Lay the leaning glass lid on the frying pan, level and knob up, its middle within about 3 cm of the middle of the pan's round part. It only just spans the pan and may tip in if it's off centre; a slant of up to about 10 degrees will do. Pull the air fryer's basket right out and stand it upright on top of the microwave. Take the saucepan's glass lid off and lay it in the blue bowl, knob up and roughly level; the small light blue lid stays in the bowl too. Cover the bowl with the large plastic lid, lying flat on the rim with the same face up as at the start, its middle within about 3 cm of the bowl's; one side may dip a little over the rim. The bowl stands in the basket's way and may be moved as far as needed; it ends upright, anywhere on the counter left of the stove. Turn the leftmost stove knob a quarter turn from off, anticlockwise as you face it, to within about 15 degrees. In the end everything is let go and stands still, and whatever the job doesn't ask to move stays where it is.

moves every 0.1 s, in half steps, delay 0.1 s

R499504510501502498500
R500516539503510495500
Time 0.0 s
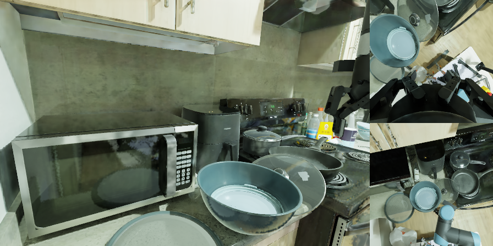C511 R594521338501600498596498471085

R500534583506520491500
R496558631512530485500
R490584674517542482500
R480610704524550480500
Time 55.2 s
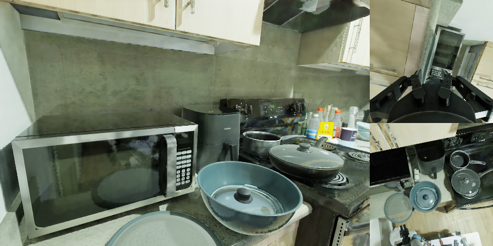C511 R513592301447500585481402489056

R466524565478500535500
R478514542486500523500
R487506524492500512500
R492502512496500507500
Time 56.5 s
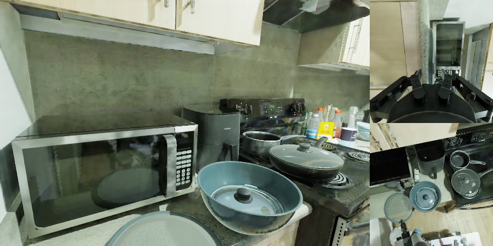C511 R508595311447500585500400500056

R502500499501500498460
R500500500501500498460
hold
R500500500500500500460
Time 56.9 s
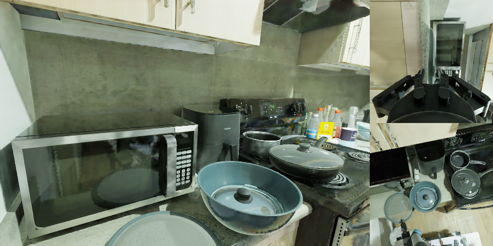C511 R508595311447500585500400500033

R500498500500500500475
R500500500500500500484
R500500500500500500485
R501504498500500500488
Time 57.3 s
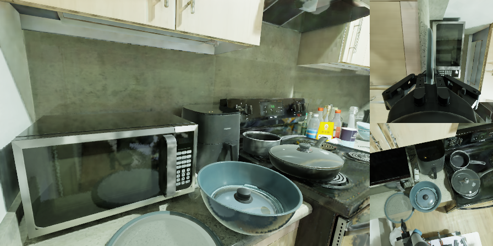C511 R508595311447500585500400500012

R502504499500500500489
R502504499498500499489
R502506499
R502506499
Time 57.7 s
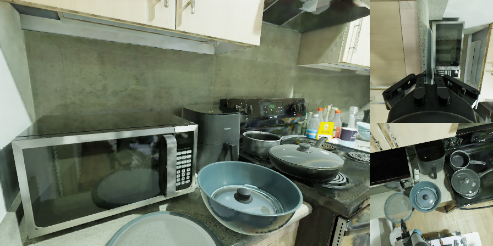C511 R508594311447500585500400500011

R502506499
R502506499
R488482491506498502490
R471456484511498505490
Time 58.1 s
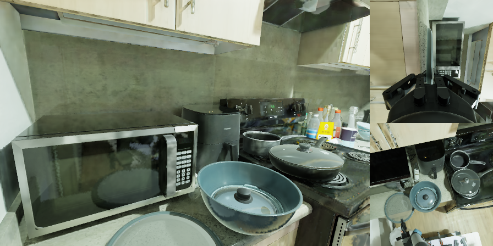C511 R508594311447500585500400500011

R461414475514496508490
R457380468516494509491
R470350465512494508492
R483332464509492506492
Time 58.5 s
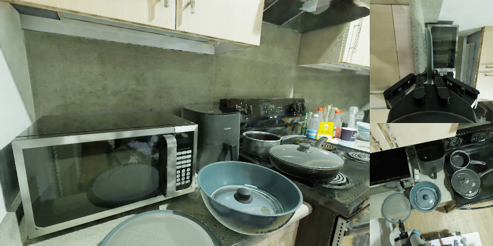C511 R504586309446494584503400495008

R508322469505496505492
R512362478
R528362481
R555368488499504502492
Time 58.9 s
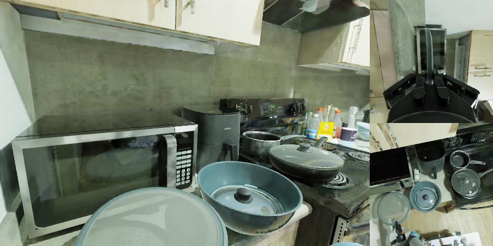C511 R504567305445491583505400492008

R578364494500508500492
R600360498500512500492
R617362503500516500492
R626364503500518500492
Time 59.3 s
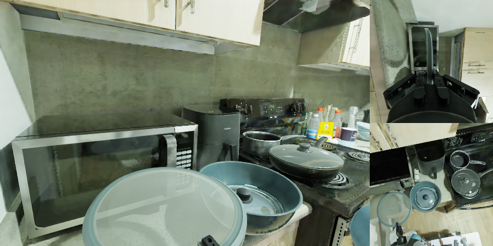C511 R511551304447491584505400492008

R600398504500514500492
R602398505500514500492
R604396505500514500492
R614386506500516500492
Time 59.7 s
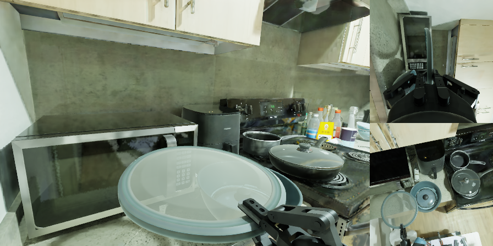C511 R524536305452491587504400492008

R592410504500514500492
R565436503499510502492
R539462502
R518480503
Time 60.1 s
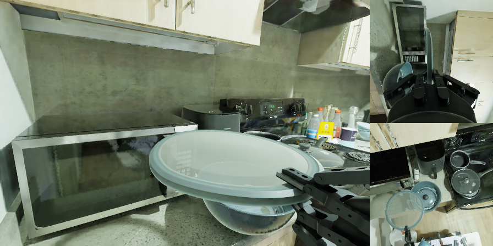C511 R536526305457491590503400492008

R508488502
R503492503
R499496502
hold
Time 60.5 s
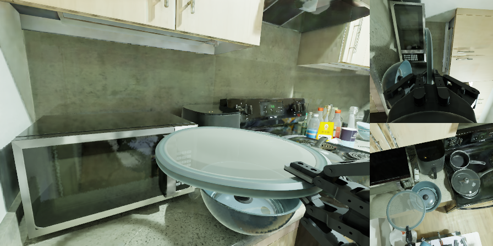C511 R538524305458491590504400492008

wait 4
R499512518499504498492
R505540568495518497492
R517580635489534495492
R541622700483552495492
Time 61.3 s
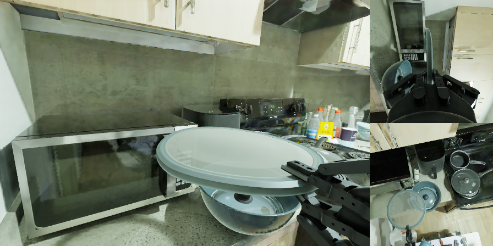C511 R537525308461492591503400492008

R539606676485546496492
R567626698482552497492
R583626690482552499492
R582612665484546500492
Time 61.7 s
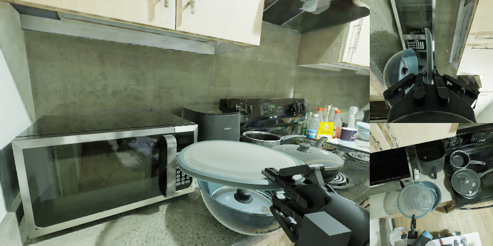C511 R542538330479499598501400499008

R565584619487534501492
R544554574492522500492
R524530540496512499492
R512514518
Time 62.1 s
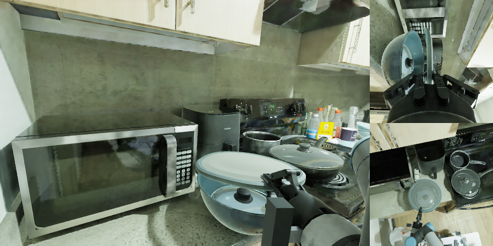C511 R550549346495504600501400504008

R506506508
R503502503
hold
hold
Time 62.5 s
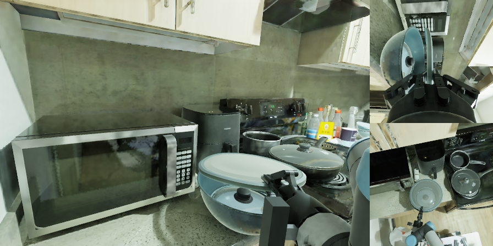C511 R551551348497505600501400505008

hold
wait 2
R499500498500498500518
R499500498500498500518
R499500498500498500518
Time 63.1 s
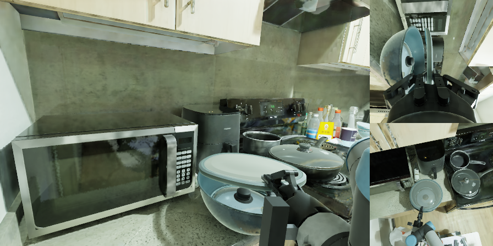C511 R551551348497505600501400505008

R501500498500500500518
R501502498500500500508
hold
hold
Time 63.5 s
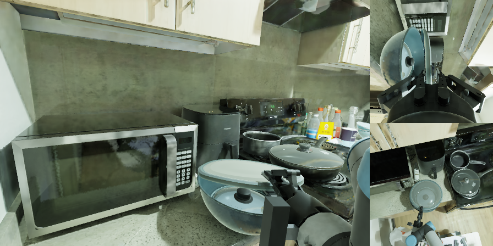C511 R551551348497504600501400504026

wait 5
R500510494498500499500
R500518485
R502526478496500499500
R501532471
R502536469494500498500
